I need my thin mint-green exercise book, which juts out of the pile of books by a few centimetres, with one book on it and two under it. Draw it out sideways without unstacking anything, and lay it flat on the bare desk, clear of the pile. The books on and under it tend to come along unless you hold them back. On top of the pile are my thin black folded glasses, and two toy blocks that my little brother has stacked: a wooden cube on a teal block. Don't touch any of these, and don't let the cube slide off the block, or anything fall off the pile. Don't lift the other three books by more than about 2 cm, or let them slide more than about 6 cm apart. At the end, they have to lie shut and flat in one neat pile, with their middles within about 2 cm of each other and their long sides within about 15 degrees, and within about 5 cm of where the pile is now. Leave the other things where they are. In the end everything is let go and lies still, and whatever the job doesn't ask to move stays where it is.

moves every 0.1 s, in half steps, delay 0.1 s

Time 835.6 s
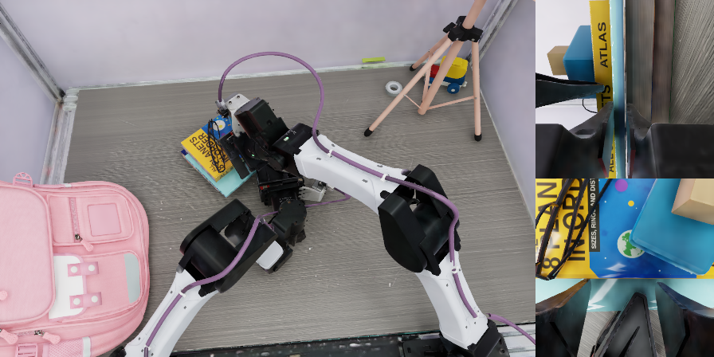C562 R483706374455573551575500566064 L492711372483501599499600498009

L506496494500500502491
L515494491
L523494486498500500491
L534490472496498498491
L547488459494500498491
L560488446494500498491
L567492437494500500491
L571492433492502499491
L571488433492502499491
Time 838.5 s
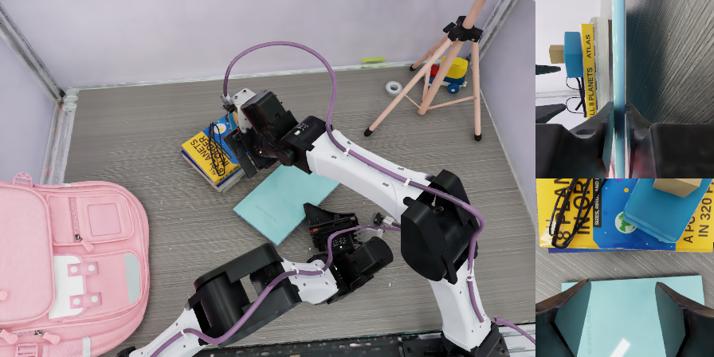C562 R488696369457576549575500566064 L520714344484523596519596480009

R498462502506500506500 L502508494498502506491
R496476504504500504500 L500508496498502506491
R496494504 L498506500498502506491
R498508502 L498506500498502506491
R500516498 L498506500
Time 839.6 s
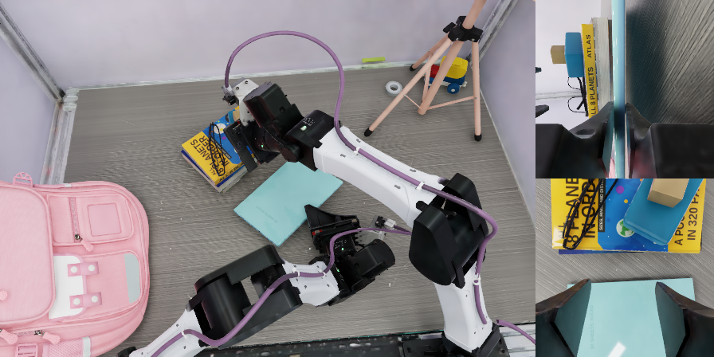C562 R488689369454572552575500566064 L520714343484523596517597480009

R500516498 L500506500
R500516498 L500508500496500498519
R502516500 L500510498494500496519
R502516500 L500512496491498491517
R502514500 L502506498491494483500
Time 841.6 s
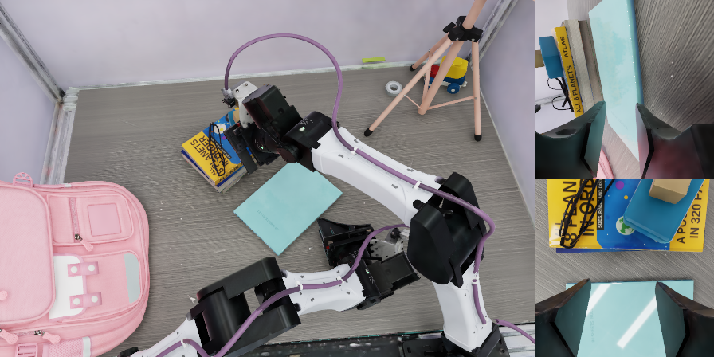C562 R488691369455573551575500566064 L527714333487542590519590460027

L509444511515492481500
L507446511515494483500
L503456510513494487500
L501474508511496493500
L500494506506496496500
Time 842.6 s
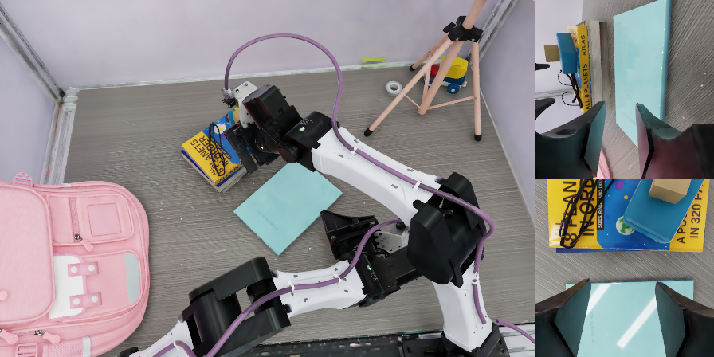C562 R488691369455573551575500566064 L529705334488537592529590468027

L500512500
L498514500
L498514498
L498514498
L498512498
L498510498
L498506500
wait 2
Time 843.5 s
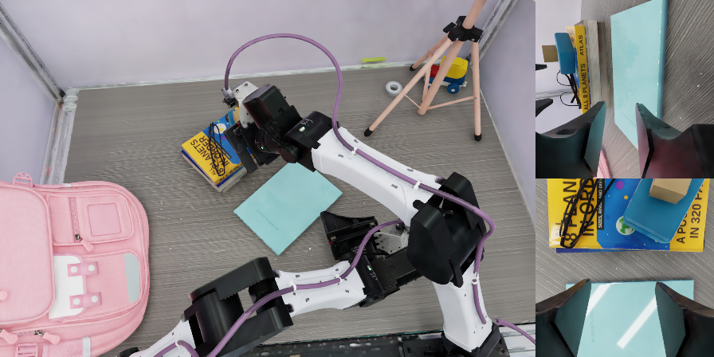C562 R488691369455573551575500566064 L529706334488537592528590467027

hold
hold
hold
hold
hold
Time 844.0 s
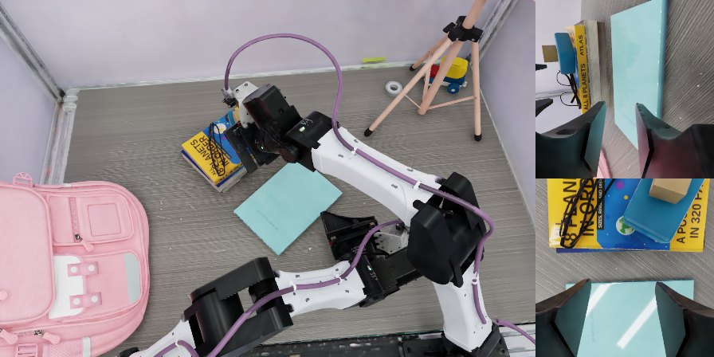C562 R488691369455573551575500566064 L529706334488537592528590467027

hold
hold
hold
hold
hold
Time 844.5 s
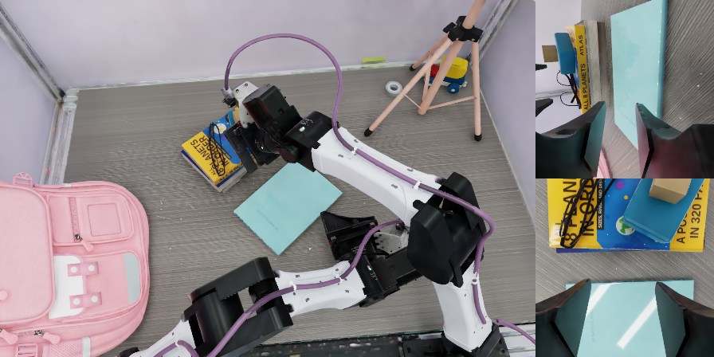C562 R488691369455573551575500566064 L529706334488537592528590467027

done
